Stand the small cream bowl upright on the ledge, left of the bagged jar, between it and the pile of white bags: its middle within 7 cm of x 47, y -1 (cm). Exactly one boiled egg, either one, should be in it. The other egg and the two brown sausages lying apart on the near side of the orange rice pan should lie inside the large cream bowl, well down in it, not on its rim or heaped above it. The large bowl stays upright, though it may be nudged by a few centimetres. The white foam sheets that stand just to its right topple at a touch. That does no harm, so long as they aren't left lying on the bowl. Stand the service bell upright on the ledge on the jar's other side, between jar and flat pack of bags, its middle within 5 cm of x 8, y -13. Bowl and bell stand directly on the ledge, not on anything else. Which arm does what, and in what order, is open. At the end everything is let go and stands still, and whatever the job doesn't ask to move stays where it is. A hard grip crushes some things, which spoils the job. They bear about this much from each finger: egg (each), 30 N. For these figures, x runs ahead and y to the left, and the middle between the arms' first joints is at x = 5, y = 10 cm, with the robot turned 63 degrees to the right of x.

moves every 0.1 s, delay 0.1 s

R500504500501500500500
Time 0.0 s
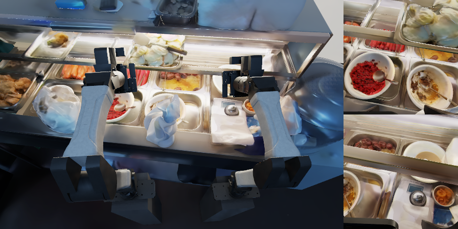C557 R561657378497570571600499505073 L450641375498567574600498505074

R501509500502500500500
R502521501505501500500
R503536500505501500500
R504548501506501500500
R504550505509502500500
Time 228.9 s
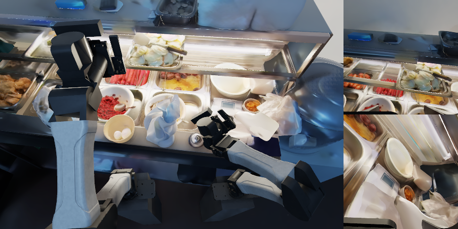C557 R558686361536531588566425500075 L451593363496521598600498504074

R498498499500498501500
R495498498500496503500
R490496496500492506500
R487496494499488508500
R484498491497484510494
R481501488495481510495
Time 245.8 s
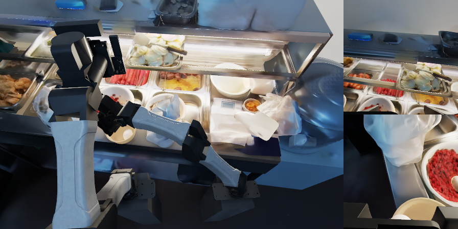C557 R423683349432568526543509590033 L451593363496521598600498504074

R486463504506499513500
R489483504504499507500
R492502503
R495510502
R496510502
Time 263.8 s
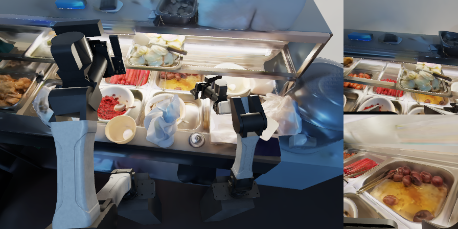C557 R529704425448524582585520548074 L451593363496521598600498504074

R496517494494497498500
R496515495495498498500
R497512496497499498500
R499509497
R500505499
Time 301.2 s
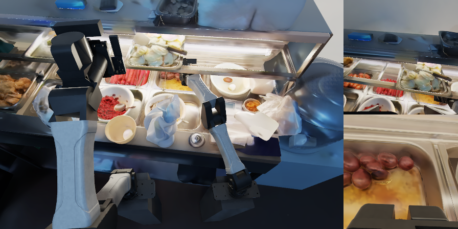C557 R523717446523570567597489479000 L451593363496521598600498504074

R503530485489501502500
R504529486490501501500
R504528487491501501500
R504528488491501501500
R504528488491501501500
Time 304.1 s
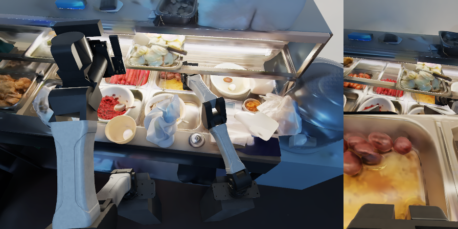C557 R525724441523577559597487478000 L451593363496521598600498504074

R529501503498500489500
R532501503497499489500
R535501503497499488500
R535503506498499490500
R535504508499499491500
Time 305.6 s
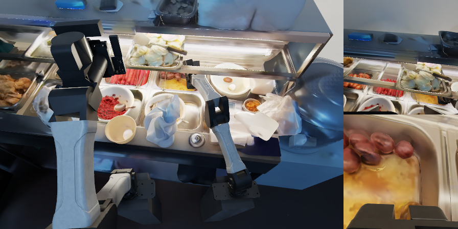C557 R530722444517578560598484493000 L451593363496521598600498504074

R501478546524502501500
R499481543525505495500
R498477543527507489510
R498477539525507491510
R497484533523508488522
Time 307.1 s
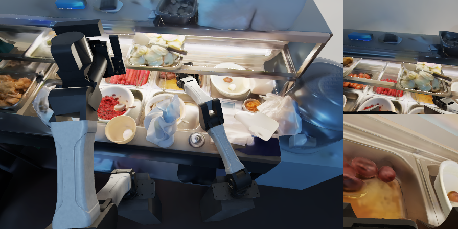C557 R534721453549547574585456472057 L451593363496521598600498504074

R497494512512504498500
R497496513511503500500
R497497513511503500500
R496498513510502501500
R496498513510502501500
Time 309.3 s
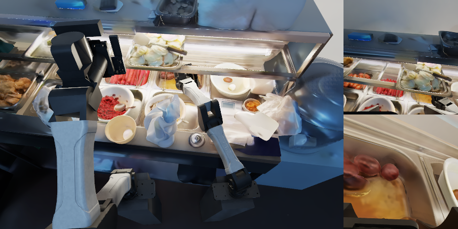C557 R533724453547548574586457472053 L451593363496521598600498504074

R502516489489497516500
R496513492492498519500
R490511494495499520500
R488510495496499519500
R487511495496500520500
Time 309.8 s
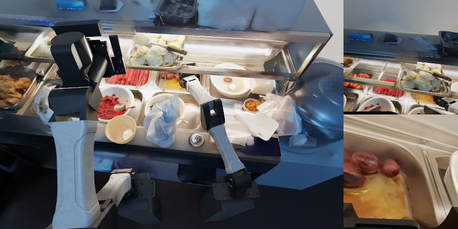C557 R534726453540557572591467475052 L451593363496521598600498504074

R488510495497500519500
R488509495497500517505
R488509495497500515506
R489508495497499514506
R490508495497499512500
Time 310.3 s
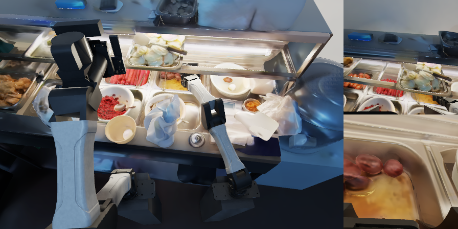C557 R532727454534561572594479472053 L451593363496521598600498504074

R492508495496499510500
R493507494496498509500
R493507494496498508500
R495507494496498507500
R495507494496498505500
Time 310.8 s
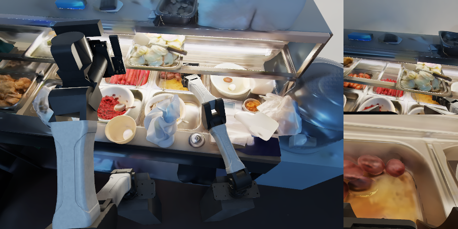C557 R530727454531563572595485472055 L451593363496521598600498504074

R497506494496499504500
R498506494496499502500
R499505494497499500500
R500505494497499499500
R501505495497500498500
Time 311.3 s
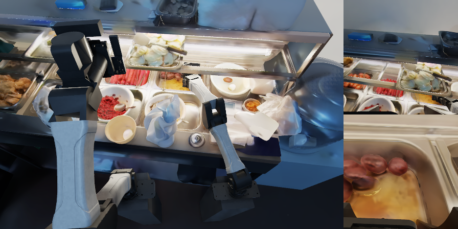C557 R529728454527565571596490473055 L451593363496521598600498504074

R502504495497500498500
R503504496497500497500
R504504497498501497500
R504503497498501497500
R505504499500502497500
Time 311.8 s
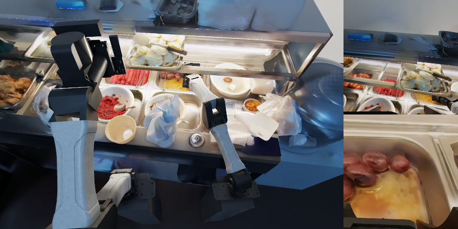C557 R528728452525567570596491475055 L451593363496521598600498504074

R505504500500502497500
R505504501500502497500
R505504501501502497500
R505504501
R503504501
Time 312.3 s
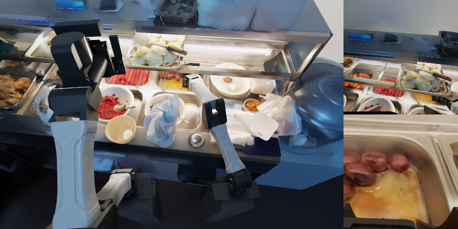C557 R529727452526567570596489474055 L451593363496521598600498504074

R502504501
R502504501
R502504501
R502504501
R502504500
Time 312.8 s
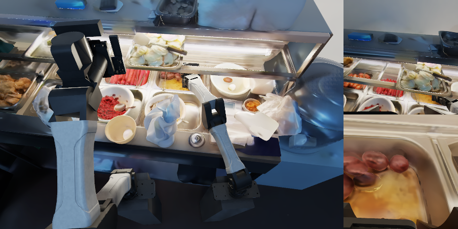C557 R529727452528566570596488474055 L451593363496521598600498504074

R502504501
R502504501
R501504501
R501504500
R501504500499499501500
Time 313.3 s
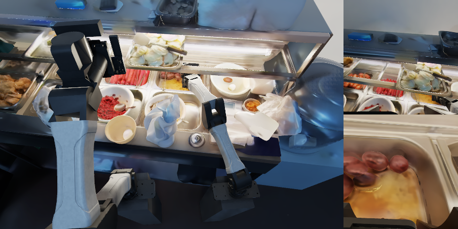C557 R529727452528565570596487474055 L451593363496521598600498504074

R500504499498498500500
R499504497497496499505
R499503496495494497505
R498503494494492496507
R497503492493491495505
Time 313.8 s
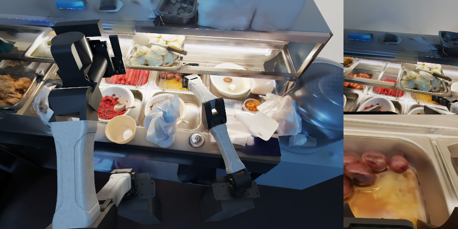C557 R529727452528565571596486475057 L451593363496521598600498504074

R497504492493491495505
R497504491492491495500
R497504491492492496500
R497504491493493497500
R496504491493493497500
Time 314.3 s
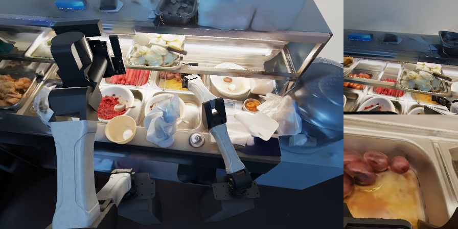C557 R529727452528565571596483478060 L451593363496521598600498504074

R496505491493494497500
R496505491493494498500
R496505492494496499500
R497505494497498500500
R498505496
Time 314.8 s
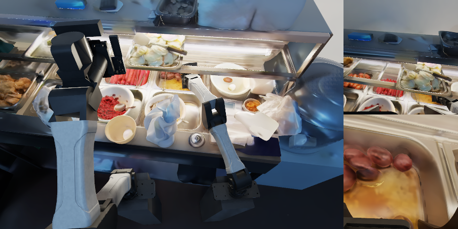C557 R529727451526567569596479484061 L451593363496521598600498504074

R499505497
R499505497
R500505497
R500505497
R500505498
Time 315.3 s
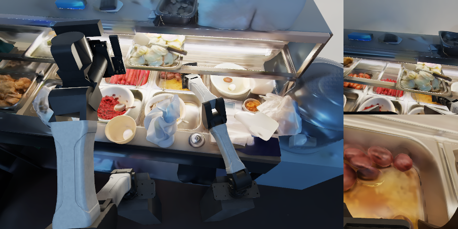C557 R529727451526567569597479484061 L451593363496521598600498504074

R499505497
R499505497
R500505497
R500505498
R500505498
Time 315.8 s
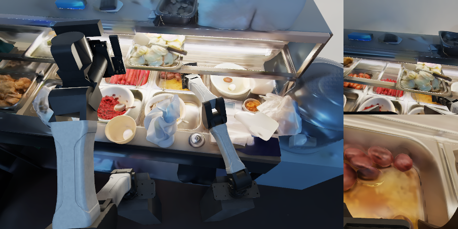C557 R529727451526567570597479484061 L451593363496521598600498504074

R500505497498501501493
R499505498498501501493
R499504498498501501487
R502502499499501499487
R503503499500501499487
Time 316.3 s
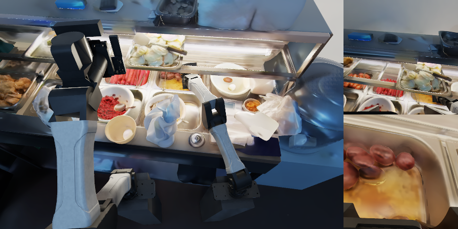C557 R528727450524569569597481486046 L451593363496521598600498504074

R504502499500502498487
R503502499500501498493
R503502499500501498487
R504502500500501498487
R504502500500502498493
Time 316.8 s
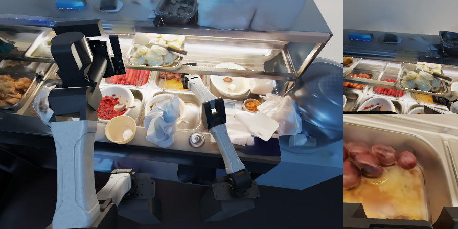C557 R527727450523569569597482486039 L451593363496521598600498504074

R504502499500501498493
R503502499500501498493
R503502499
R503502500
R503502500
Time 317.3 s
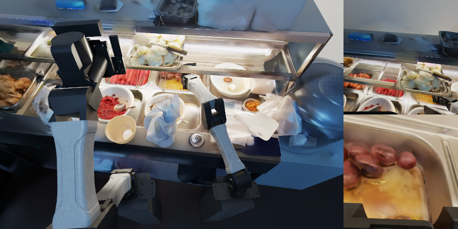C557 R527727450524568569597481485039 L451593363496521598600498504074

R503502500
R503502500
R503502500
R503502500
R503502500
R503502500
R503502500
R503502500
R503502500
R501495504503501500490
R499489509506501501490
R496481516510500503490
R493472523514500505490
R490464529519499506490
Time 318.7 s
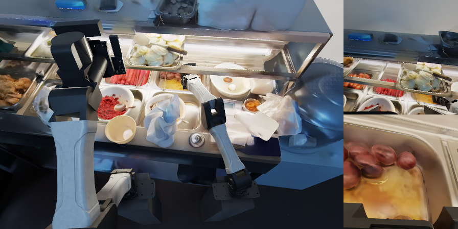C557 R527727450525568569597480485039 L451593363496521598600498504074

R487455536524498508490
R487450536527497508490
R488444537530496507490
R488438537533495507490
R488439537530496508490
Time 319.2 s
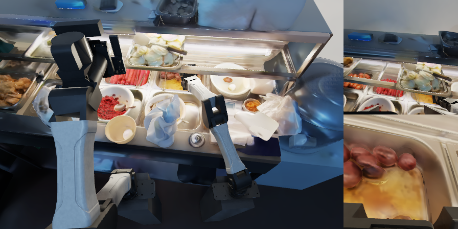C557 R527727450524564573597480486039 L451593363496521598600498504074

R489433537531495508490
R490434535528497508490
R491435532526497508490
R492428531528496508490
R492428529527497508490
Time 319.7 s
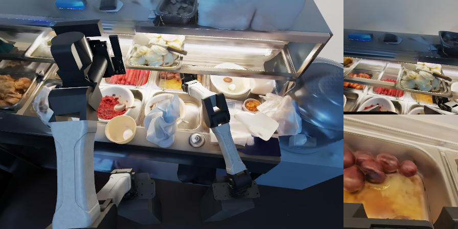C557 R527726452522556580597480488039 L451593363496521598600498504074

R492429528525497509490
R493431528522498509490
R493431527521499509490
R493431526521499509490
R494431526521499509490
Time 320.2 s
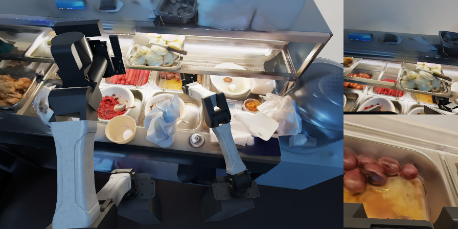C557 R526726453520552583598481489039 L451593363496521598600498504074

R494432526521499508490
R494433525520500508490
R495428524525499506490
R495429519528496505490
R498437513529494502490
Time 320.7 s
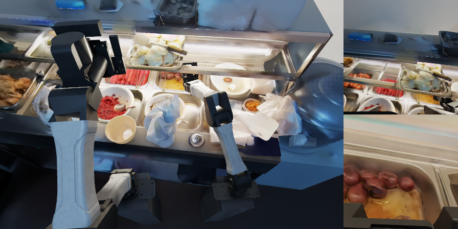C557 R526715456516544588598487489039 L451593363496521598600498504074

R501448508529493500490
R504454505529492500490
R505453501530491501490
R505445499532491503490
R506439497533490504490
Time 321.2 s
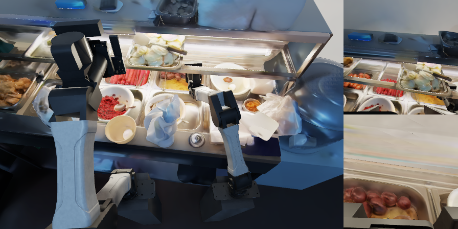C557 R529704455507522597600493495039 L451593363496521598600498504074

R506436495533489505490
R517446494528490504490
R528458494523492503490
R523469496517494502490
R527478498512497501490
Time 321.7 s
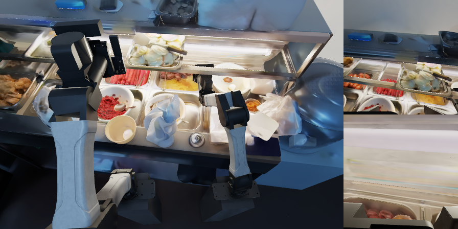C557 R537693453497498600600500503039 L451593363496521598600498504074

R527482499509497500490
R531484499507498500490
R526484500507498500490
R530487500506499500490
R531490499505499500490
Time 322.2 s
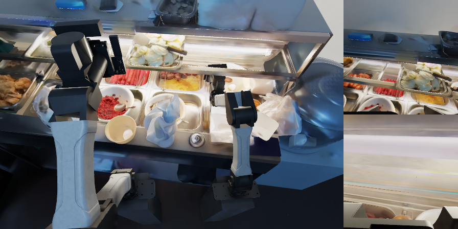C557 R552691453497495600600500503039 L451593363496521598600498504074

R533493499504499500490
R526492499504499500490
R524502500498499501490
R522512500492500501490
R514514501491499501490
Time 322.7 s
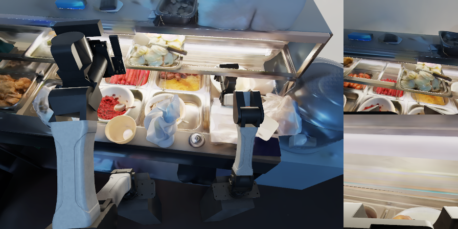C557 R566692453498497600600500502039 L451593363496521598600498504074

R512522502485500501490
R510527504481501501490
R508528505478502501490
R508528505478502501490
R506525503483502500490
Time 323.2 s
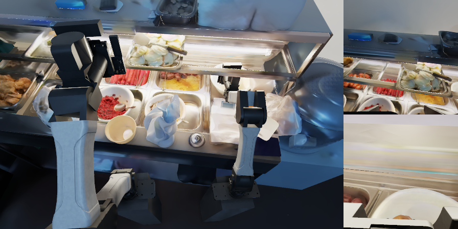C557 R571701453499519598600501500039 L451593363496521598600498504074

R506529502483502500490
R505533501483502499490
R505532503484502499490
R505532503486502499490
R505537502487501499490
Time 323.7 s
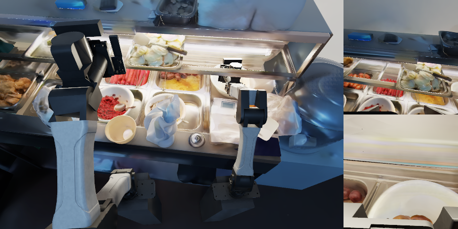C557 R572702453500534594600502500039 L451593363496521598600498504074

R505544501486501499490
R504546502485501498490
R504544502486501498490
R503539502488501498490
R503536502489501498490
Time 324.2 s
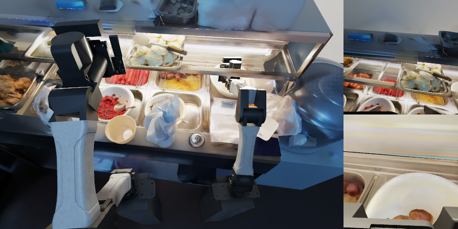C557 R573707453500545589600502499039 L451593363496521598600498504074

R503532503492501498490
R503530503494501497490
R503529503495501497490
R503528504496501497490
R503527504496501497490
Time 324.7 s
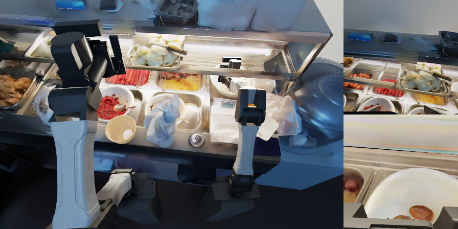C557 R573709452500549587600503499039 L451593363496521598600498504074

R503526505497501497490
R502525503497501498490
R501519501497501498490
R500508502
R500497503
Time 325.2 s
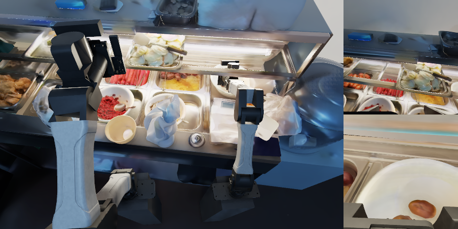C557 R574717453501553585600501499039 L451593363496521598600498504074

R500492504
R500494502
R499497500
hold
hold
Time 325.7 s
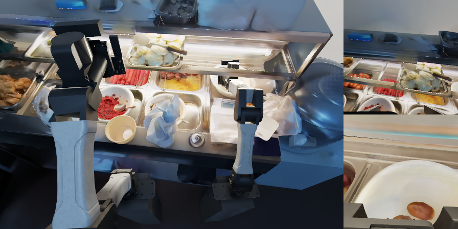C557 R574716454502552585600500498039 L451593363496521598600498504074

R500499499500500501518
R500499499500500501518
R499499499500500501515
hold
hold
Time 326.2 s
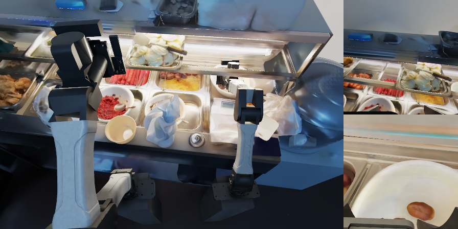C557 R574716454502552585600500498057 L451593363496521598600498504074

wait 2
R500488505507500499500
R501476511513500499500
R502470514519500498500
R502464516522500498500
R502454518527500497500
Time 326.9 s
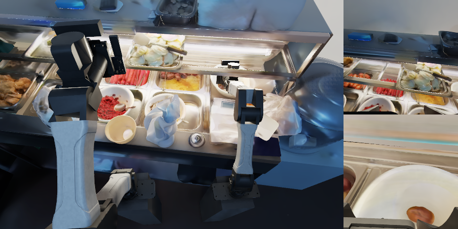C557 R574715455502546589600499498056 L451593363496521598600498504074

R502442522531500497500
R501435518534500496500
R501433513535500496500
R499439502533500497500
R497439496532499497500
